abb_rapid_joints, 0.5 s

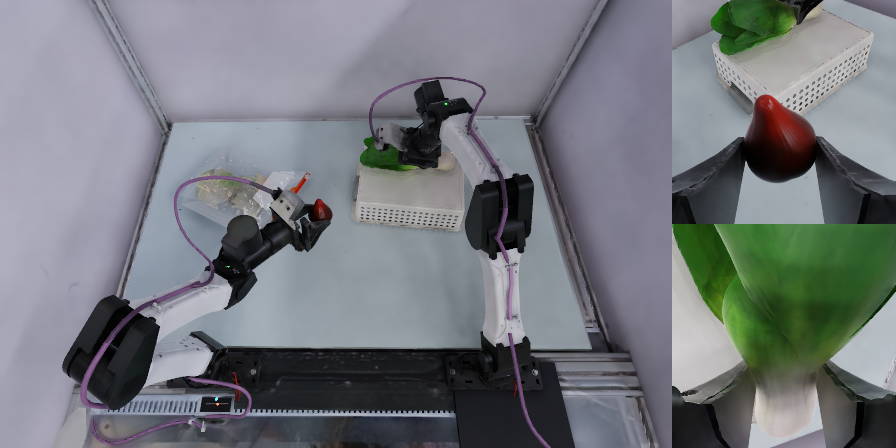R joints 14 132 125 -62 -8 -73, 514 -187 115, 32 22 -92, 95 -6 31, 41. L joints -30 69 24 42 17 1, 298 73 190, 68 -73 -5, -73 -68 0, 49. Camera -171 9 958, 50 3 -86, 1 -100 -3
T_ROB_R: MoveAbsJ [14.3,132.5,124.7,-61.5,-7.9,-73.2], vmax, fine, tool0;
T_ROB_R: g_MoveTo 41.1;
T_ROB_L: MoveAbsJ [-30.5,69.4,23.8,41.6,16.6,1.4], vmax, fine, tool0;
T_ROB_L: g_MoveTo 48.8;

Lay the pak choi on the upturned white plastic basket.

T_ROB_R: MoveAbsJ [14.2,131.8,124.7,-61.7,-8.5,-72.9], vmax, fine, tool0;
T_ROB_R: g_MoveTo 16.6;
T_ROB_L: MoveAbsJ [-30.5,69.2,23.8,41.2,16.6,1.4], vmax, fine, tool0;
T_ROB_L: g_MoveTo 42.4;
